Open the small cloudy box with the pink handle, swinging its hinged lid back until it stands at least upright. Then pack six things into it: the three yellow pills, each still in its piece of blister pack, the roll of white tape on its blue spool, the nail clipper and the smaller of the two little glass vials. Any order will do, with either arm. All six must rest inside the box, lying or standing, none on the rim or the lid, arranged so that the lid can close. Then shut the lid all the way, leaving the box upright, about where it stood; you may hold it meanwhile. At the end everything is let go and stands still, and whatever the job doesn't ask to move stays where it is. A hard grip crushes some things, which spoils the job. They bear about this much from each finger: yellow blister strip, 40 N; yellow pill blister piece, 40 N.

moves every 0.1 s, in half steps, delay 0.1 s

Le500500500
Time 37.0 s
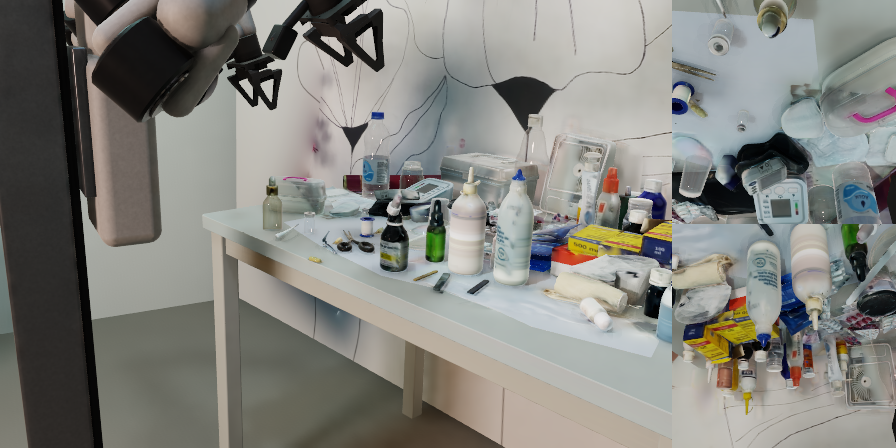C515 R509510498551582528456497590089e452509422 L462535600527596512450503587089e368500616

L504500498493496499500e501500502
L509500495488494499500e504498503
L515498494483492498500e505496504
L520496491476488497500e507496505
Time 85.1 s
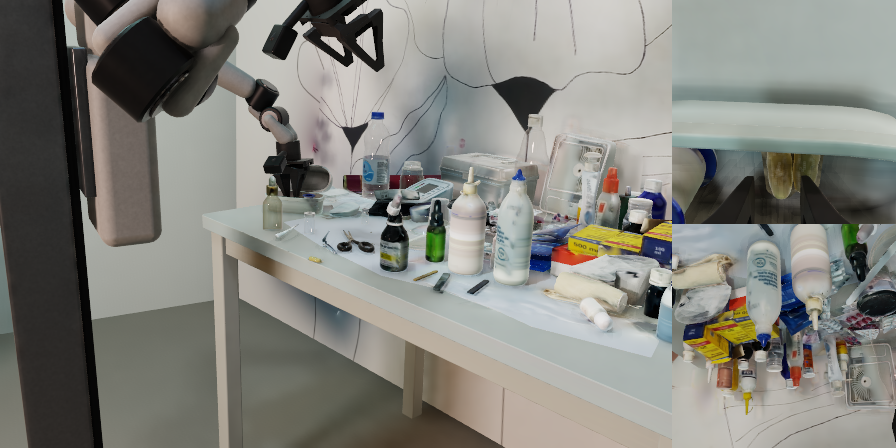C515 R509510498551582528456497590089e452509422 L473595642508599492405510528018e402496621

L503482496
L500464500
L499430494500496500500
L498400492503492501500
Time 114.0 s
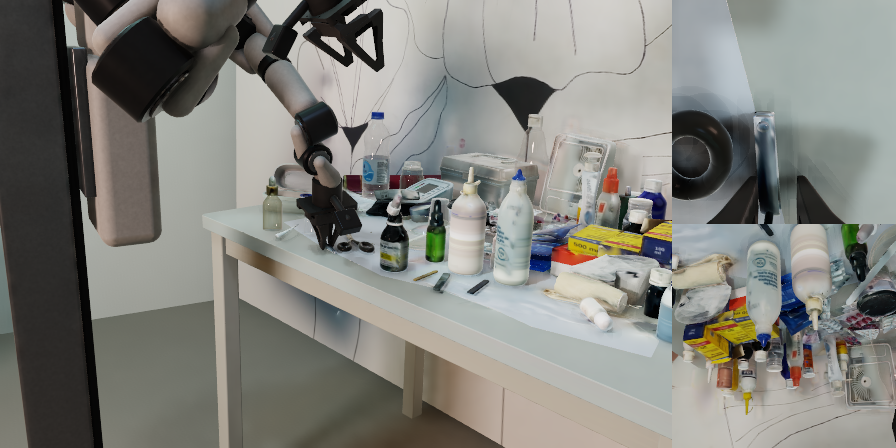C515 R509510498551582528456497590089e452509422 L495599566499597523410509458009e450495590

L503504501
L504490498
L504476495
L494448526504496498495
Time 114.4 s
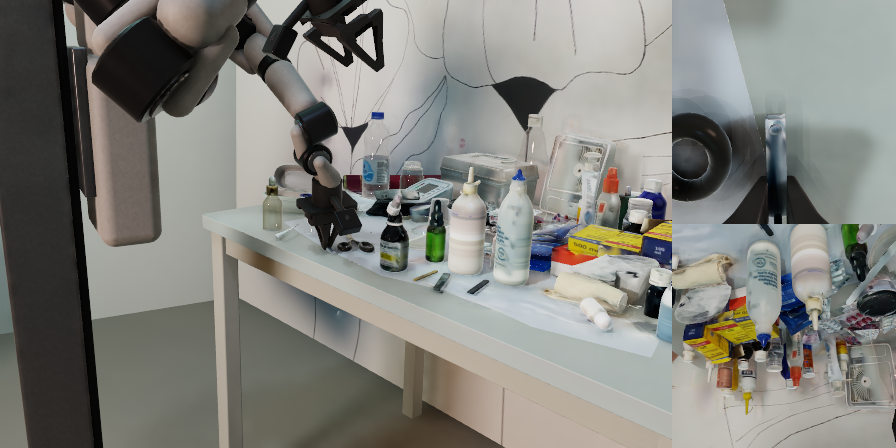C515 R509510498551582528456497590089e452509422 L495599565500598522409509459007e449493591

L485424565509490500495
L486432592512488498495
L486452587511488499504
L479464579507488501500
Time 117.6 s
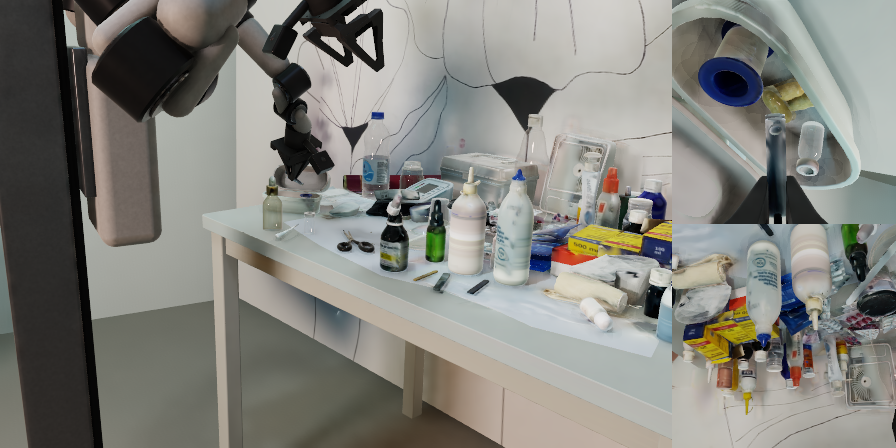C515 R509510498551582528456497590089e452509422 L474580637488590541425519436006e426472608

L495502507
L495502503
L495502503
L495500503
L495500503
L495500503
hold
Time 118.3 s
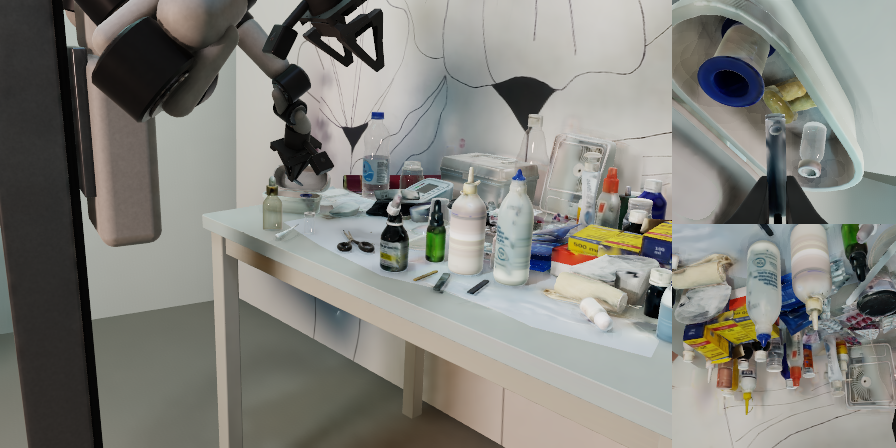C515 R509510498551582528456497590089e452509422 L473580637487590541425519436006e426473608

hold
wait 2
L489520513507504496500
L477540524512508493500
L473552526509506495500
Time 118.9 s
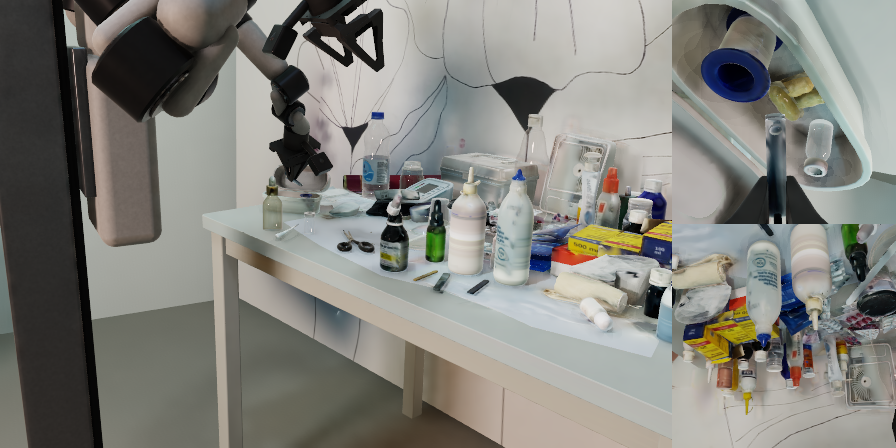C515 R509510498551582528456497590089e452509422 L472583640491589545424524439006e425475609

L481552519
L500530516
L507518512
L510508502503502496514
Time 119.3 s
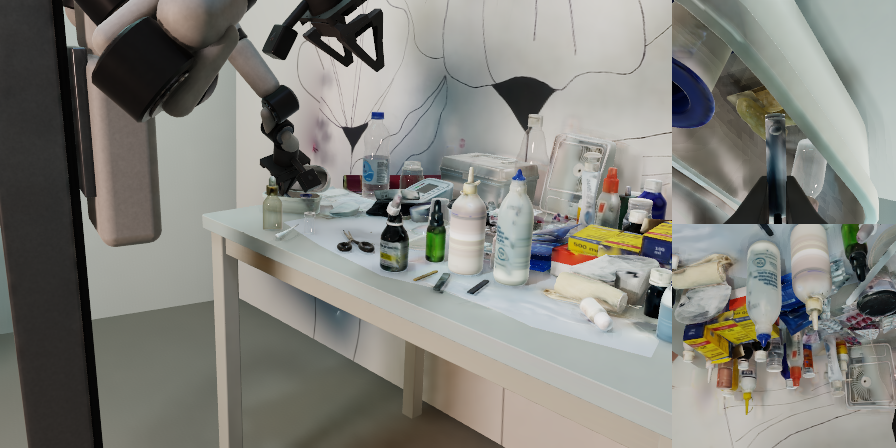C515 R509510498551582528456497590089e452509422 L468591643490589545424523439006e424480611

L509502500503502496510
L510498497501502497507
L508498498
L510482490
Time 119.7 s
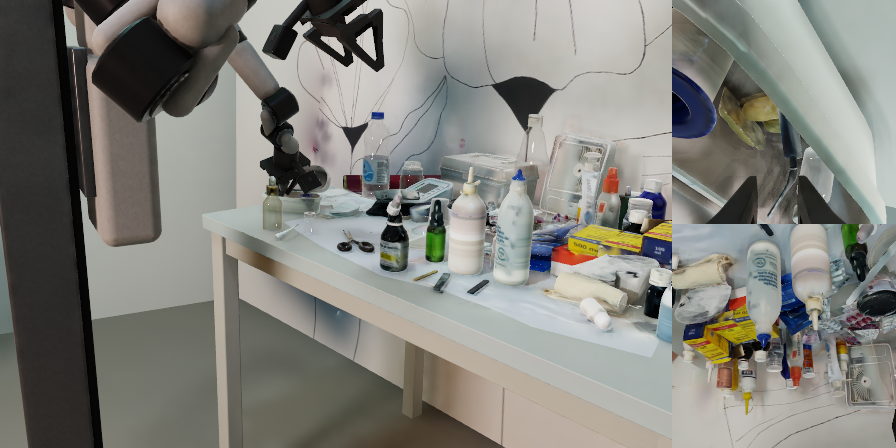C515 R509510498551582528456497590089e452509422 L468591644491588546424524439016e424480611

L511466483
L513438470495496496500
L509416470490490494500
L505426484481486490500
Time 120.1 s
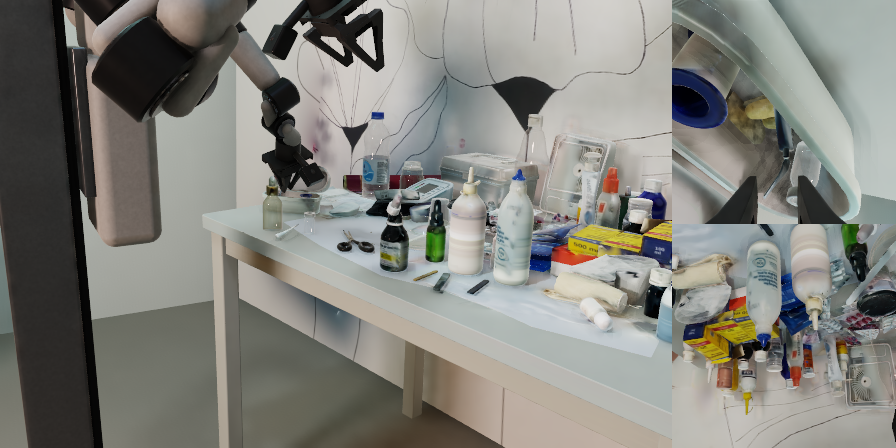C515 R509510498551582528456497590089e452509422 L470583637493591541425522438016e422474611

L507442501475482486500
L501460518470480487514
L496466527470480487514
L499466537470480487521
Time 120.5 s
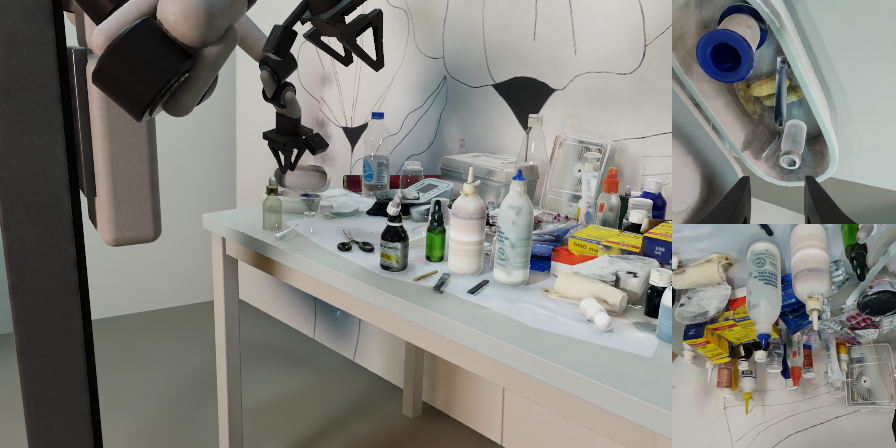C515 R509510498551582528456497590089e452509422 L471574637498598521434515426028e414467612

L499468541470480487514
L500470543470480487519
L498474542470482487513
L495484541468482488516
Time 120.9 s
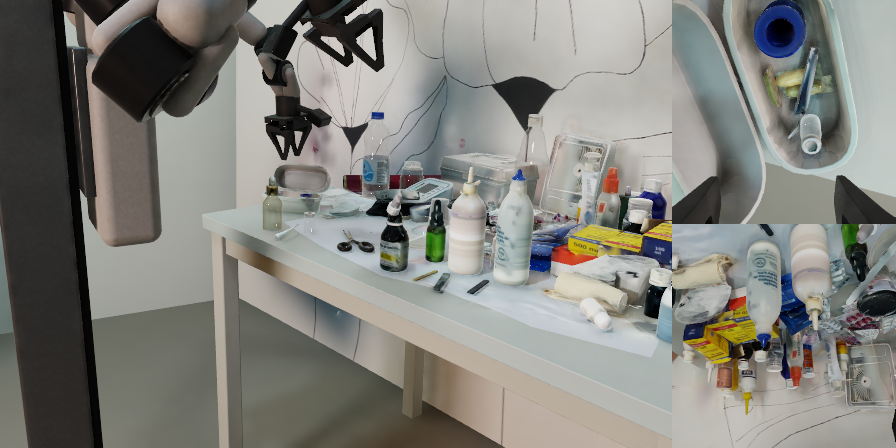C515 R509510498551582528456497590089e452509422 L472567646506600501445504417051e407465613

L492490540467480488510
L494494540468480488511
L495498541468482488506
L495504541467482488505
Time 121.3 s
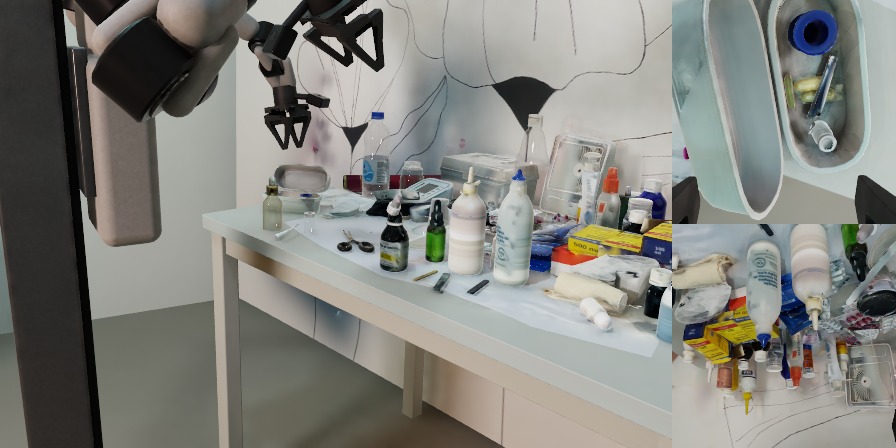C515 R509510498551582528456497590089e452509422 L473564654517597480455490411065e406469616

L495508541468482490500
L500516534469484489500
L509522520471486488500
L507522505477492492500
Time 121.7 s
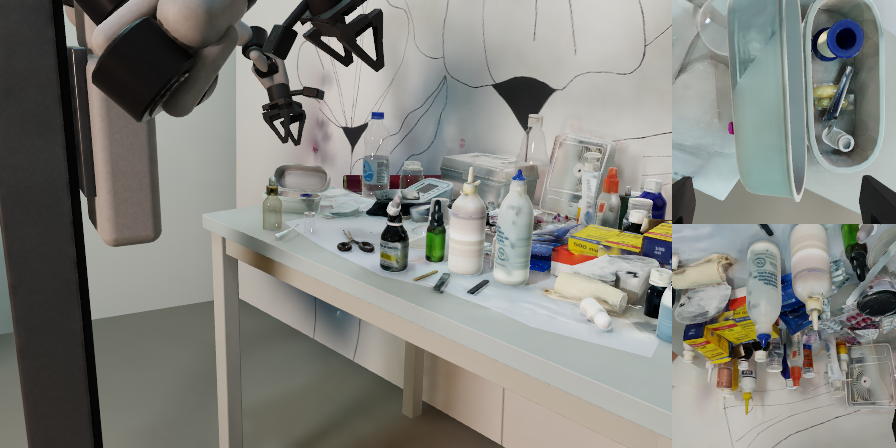C515 R509510498551582528456497590089e452509422 L472565664528589465465475410066e410476617

L508524494484494495500
L513520491486496496500
L515518490488496495500
L511518492491498496500
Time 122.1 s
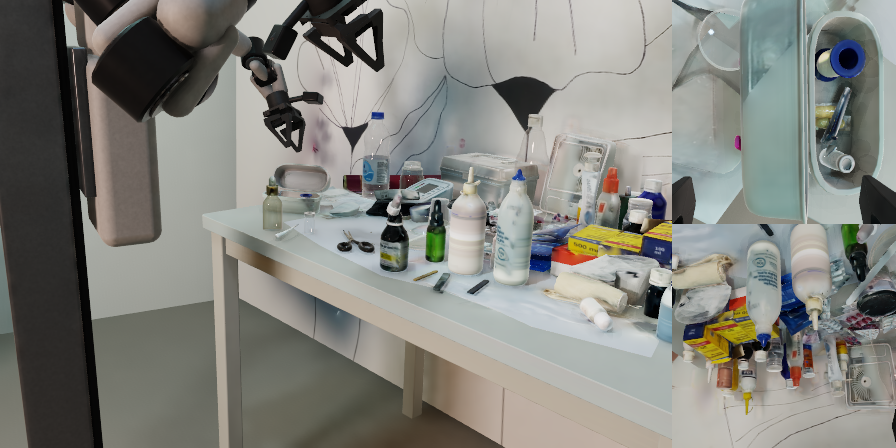C515 R509510498551582528456497590089e452509422 L473568664533585458468468411066e413482618

L510516493492498498500
L510514493492498498500
L509514491492498498500
L509516491492498498500
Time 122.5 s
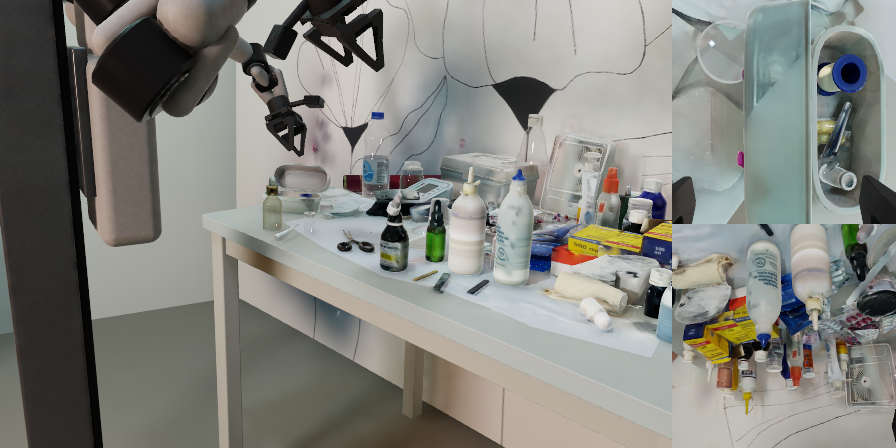C515 R509510498551582528456497590089e452509422 L474570664535582455469465412066e416485618

L505512493495500498500
L505506493e496508502
L503502494
L501502493
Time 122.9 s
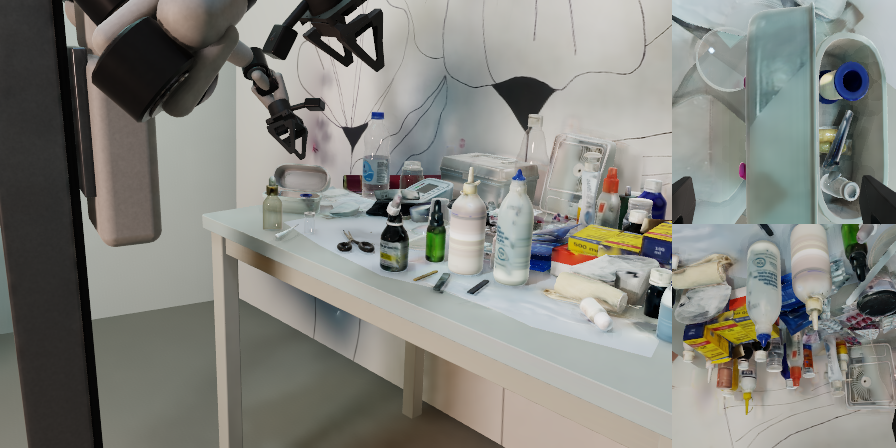C515 R509510498551582528456497590089e452509422 L476571664537581454468464412066e417487618

L493504499
L494504501
hold
hold
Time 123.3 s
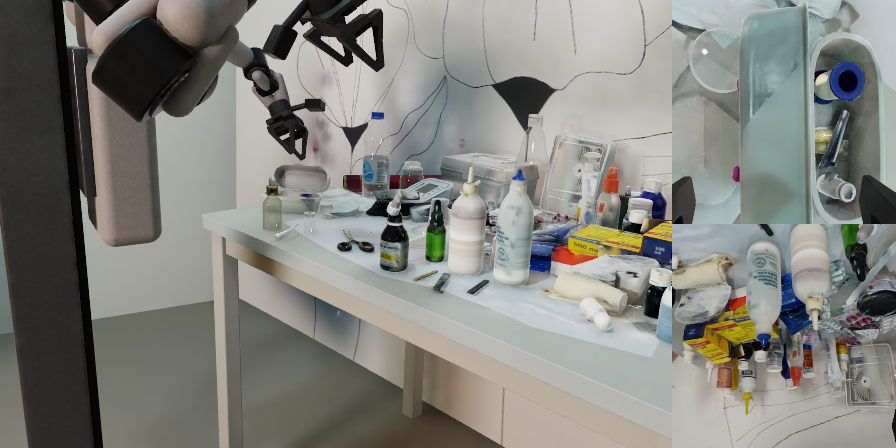C515 R509510498551582528456497590089e452509422 L475572663536581453469463413066e416487618

hold
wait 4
L510520490
L521538480
L523544474500500500494
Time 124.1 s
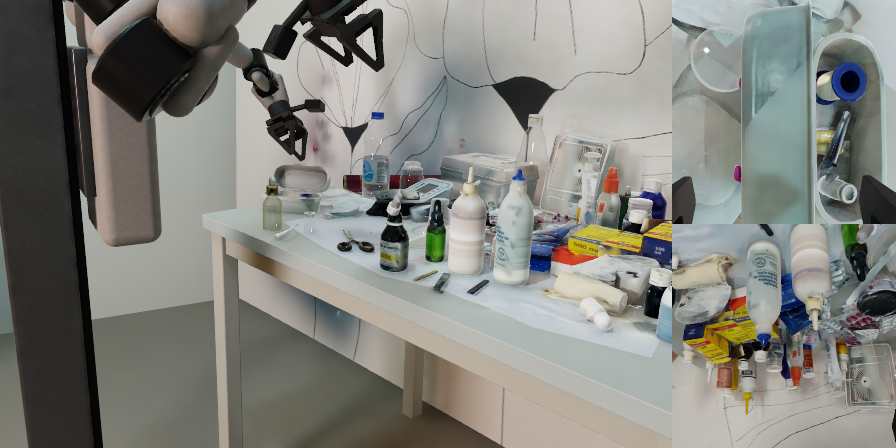C515 R509510498551582528456497590089e452509422 L476574662536581453469463412066e417488618

L522538473500502500494
L511520487500500500489
L506508494500500500489
L506504494500502500489
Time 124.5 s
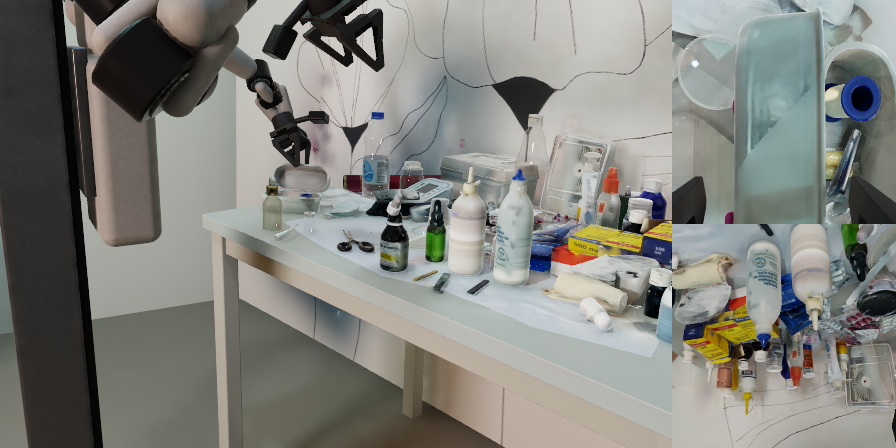C515 R509510498551582528456497590089e452509422 L478579659536580453470463412051e417491618

L507502496500502500489
L504498491515502494489
L501496486531502490489
L498484488536500487491
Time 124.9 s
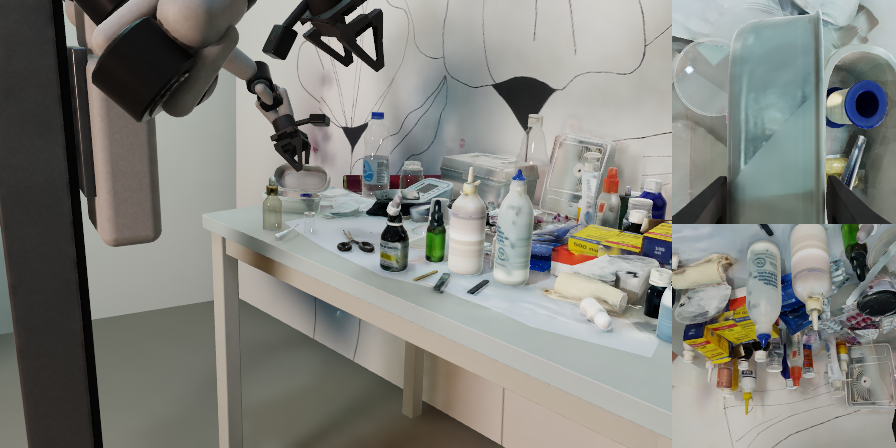C515 R509510498551582528456497590089e452509422 L478582655537584459468470410035e413488618

L499466503539498484495
L501468502539500484500
L501474497539500484500
L502478492539500484500
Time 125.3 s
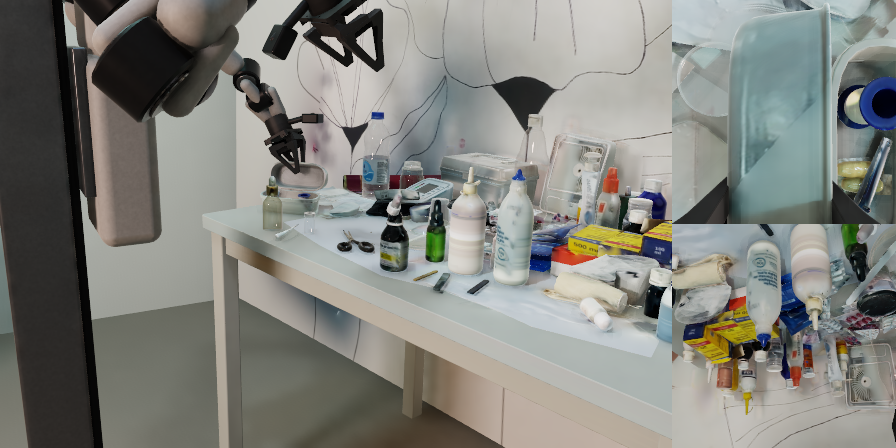C515 R509510498551582528456497590089e452509422 L477579653545587482468498405033e402479619

L502478490537502485500
L503480489537502485500
L502482487537502485500
L504486486537502485500
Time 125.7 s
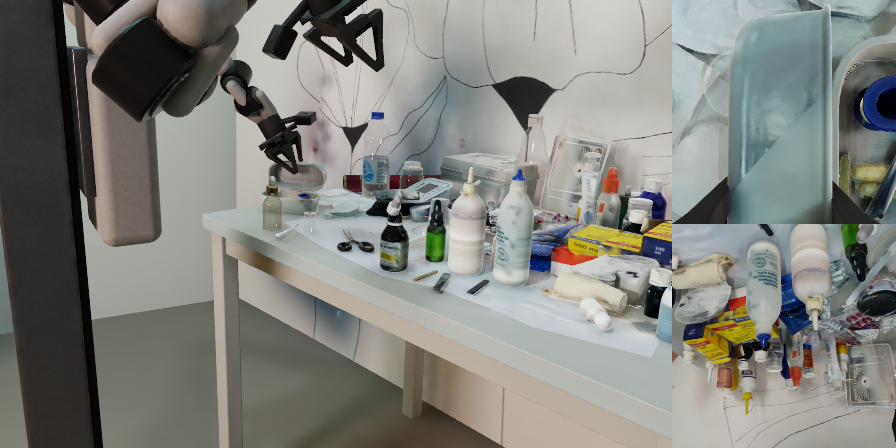C515 R509510498551582528456497590089e452509422 L476578650553584505469525408033e396475618

L505488484537502485500
L504490482537502485500
L506490481535504486500
L500494475519502492517
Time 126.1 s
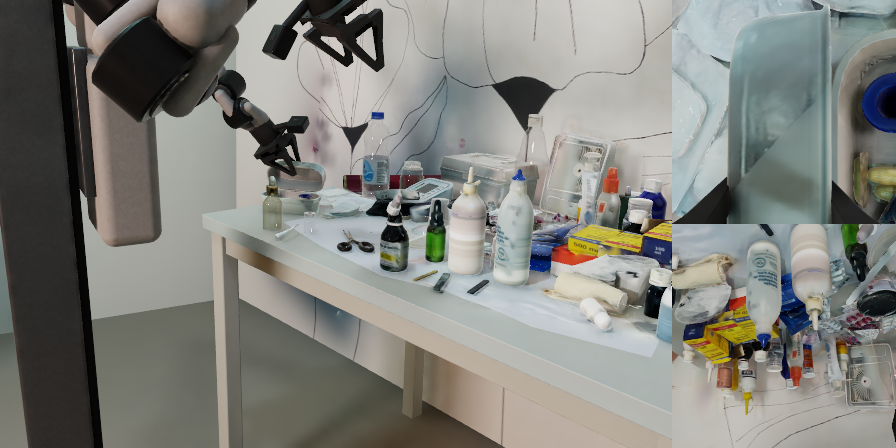C515 R509510498551582528456497590089e452509422 L476577647561575525472550418033e394475618

L495498466500502500517
L494498464492502502510e480498501
L492496477492500502500e479498500
L488502482493500504500
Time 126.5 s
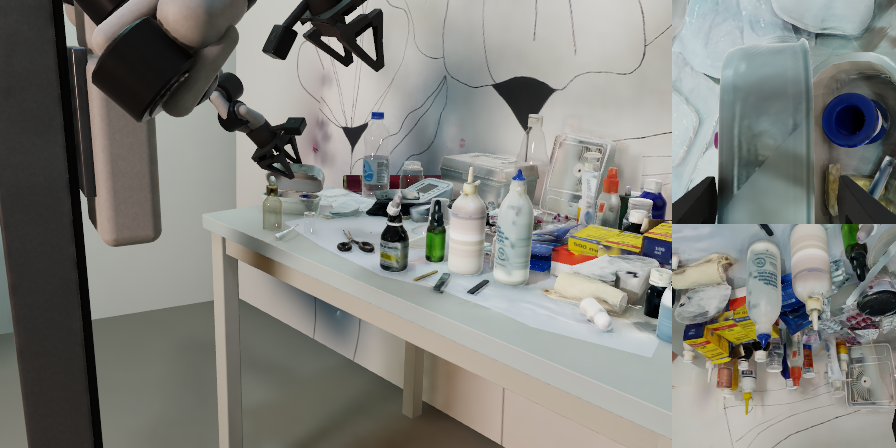C515 R509510498551582528456497590089e452509422 L476575641563574523472549418048e393475618

L483512477490500507500
L487512475489500506496
L487514475489502506500
L487518475488502507493
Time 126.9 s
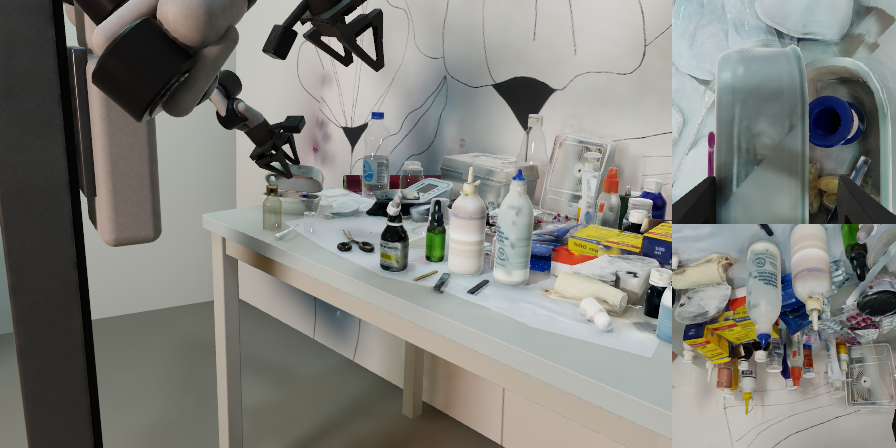C515 R509510498551582528456497590089e452509422 L475576638561577521472545416045e391474618

L486522474486502508495
L488522477488502507493
L490524481488500504500
L491526484490500503496
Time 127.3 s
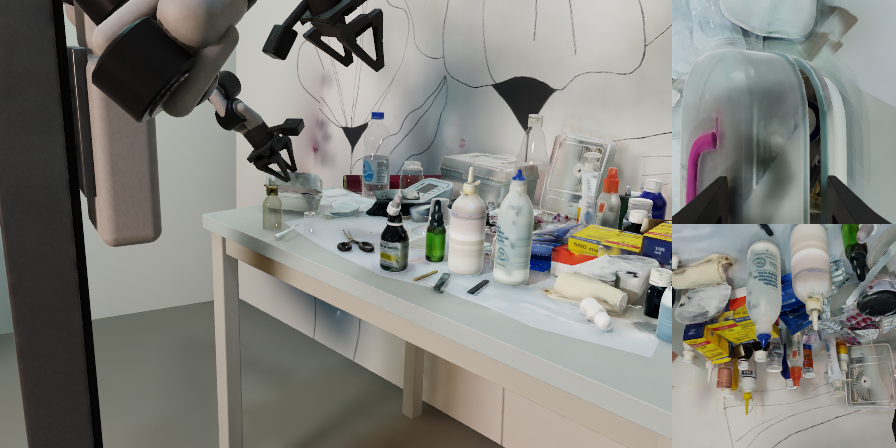C515 R509510498551582528456497590089e452509422 L473579634558580514470538412036e391475618

L493526488493502504500
L502512495
L505504493
L505480493e486494499
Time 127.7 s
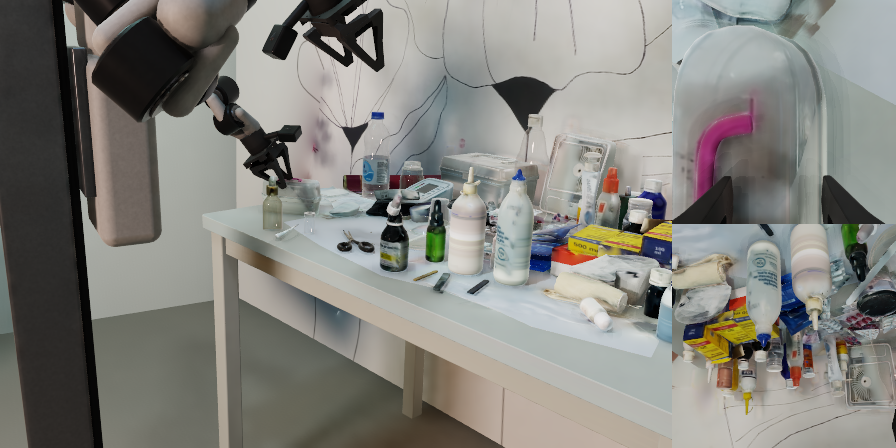C515 R509510498551582528456497590089e452509422 L471582633556582513469535412035e391475618

L505458493496502500500e475480495
L496442509486500503520
L488438529475500509520
L494428544472498508534
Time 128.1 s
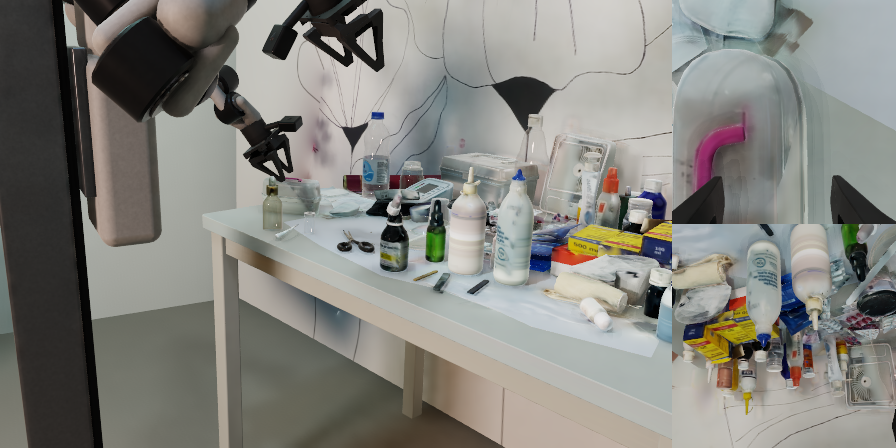C515 R509510498551582528456497590089e452509422 L470574632553585501467522408053e387471617

L496428543472498508523
L494460523485500506513
L498484513
hold
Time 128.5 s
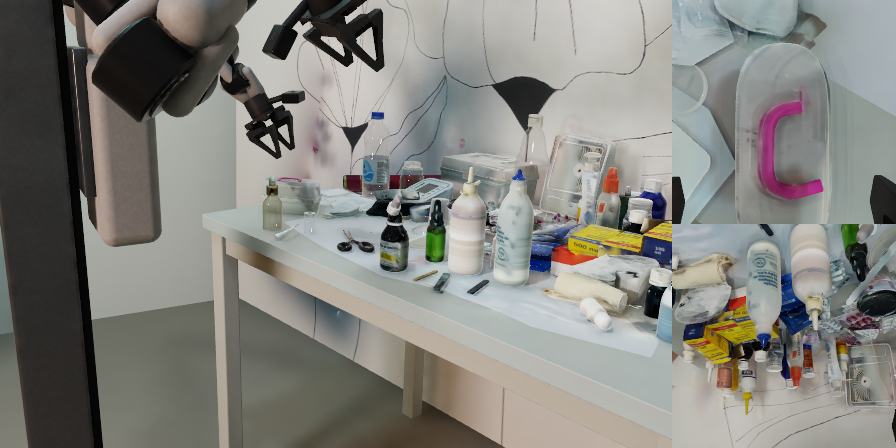C515 R509510498551582528456497590089e452509422 L470565638550586492467511406075e384467615

hold
hold
hold
hold
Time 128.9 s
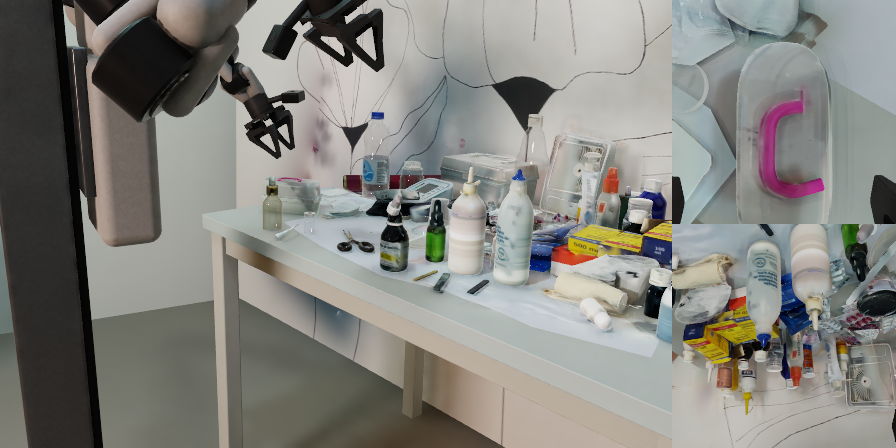C515 R509510498551582528456497590089e452509422 L470565638550586492467511406075e384466615

hold
hold
hold
hold
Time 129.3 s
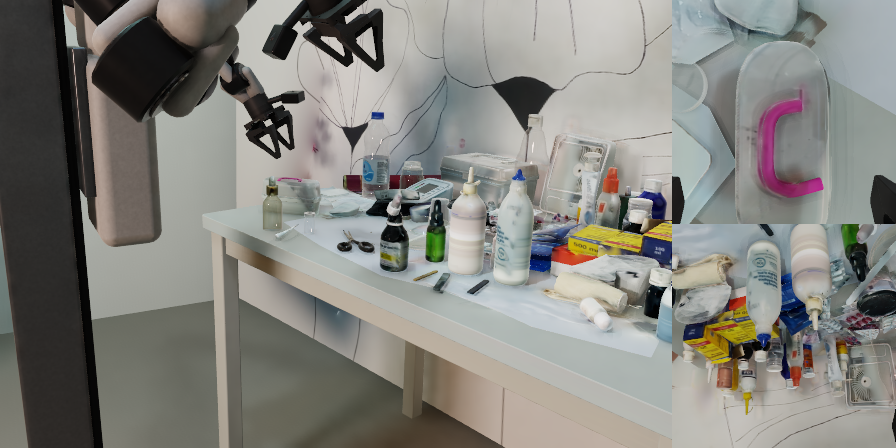C515 R509510498551582528456497590089e452509422 L470566638550586492467511406075e384467615

hold
hold
hold
hold
